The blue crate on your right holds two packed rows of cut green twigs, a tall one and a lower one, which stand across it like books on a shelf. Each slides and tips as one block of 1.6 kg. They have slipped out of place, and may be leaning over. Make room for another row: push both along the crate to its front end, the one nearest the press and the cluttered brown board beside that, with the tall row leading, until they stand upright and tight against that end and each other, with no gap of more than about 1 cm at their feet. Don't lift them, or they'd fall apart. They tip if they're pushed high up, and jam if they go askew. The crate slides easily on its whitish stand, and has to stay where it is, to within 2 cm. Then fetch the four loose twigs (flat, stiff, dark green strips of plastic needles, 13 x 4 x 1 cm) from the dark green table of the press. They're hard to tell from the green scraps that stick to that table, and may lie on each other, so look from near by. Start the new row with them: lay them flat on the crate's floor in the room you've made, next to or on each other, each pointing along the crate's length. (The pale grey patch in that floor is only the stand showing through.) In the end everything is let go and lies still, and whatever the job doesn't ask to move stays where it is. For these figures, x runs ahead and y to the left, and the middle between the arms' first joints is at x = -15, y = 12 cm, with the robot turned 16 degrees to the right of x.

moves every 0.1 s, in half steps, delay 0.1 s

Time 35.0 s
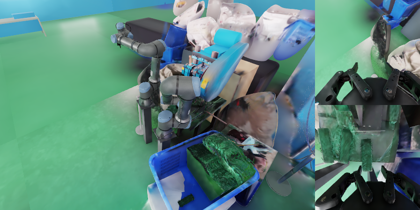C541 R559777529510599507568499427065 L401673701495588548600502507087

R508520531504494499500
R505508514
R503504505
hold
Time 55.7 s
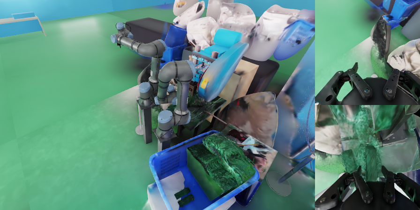C541 R552784559528595516549500413067 L401673701495588548600502507087

R507514506
R504514501
R501512502
R502512501
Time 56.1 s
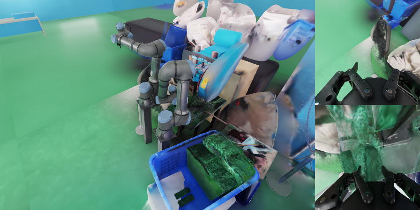C541 R553786560525596515549500413067 L401673701495588548600502507087

R501510498
R500508500
R501504498
hold
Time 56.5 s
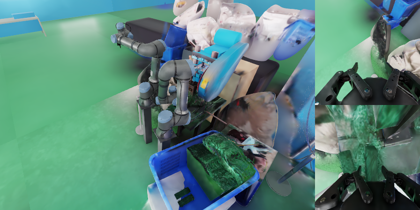C541 R553788560525596515549500413067 L401673701495588548600502507087

hold
hold
hold
R500502500500500500460
R500502500500500500460
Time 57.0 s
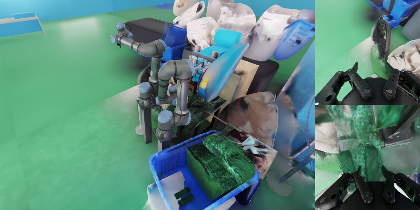C541 R553788560525596515549500413067 L401673701495588548600502507087

R500500500500500500460
R501500498500500500460
R499498498500500500463
R500500500500500500463
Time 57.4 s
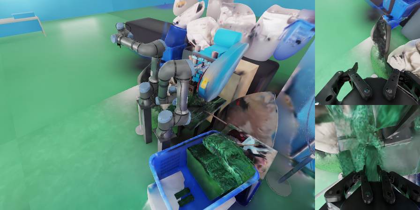C541 R553788559525596515549500413038 L401673701495588548600502507087

R500500500500500500463
hold
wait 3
R500492500
R500484500
